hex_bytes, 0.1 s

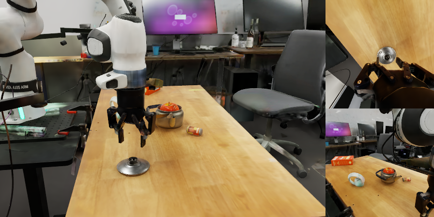R -87 359 746, -1 100 1, 94 1 -35, 62. Camera 435, 0 33 95, 100 0 0

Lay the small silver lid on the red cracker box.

7E880281C8008008003FB
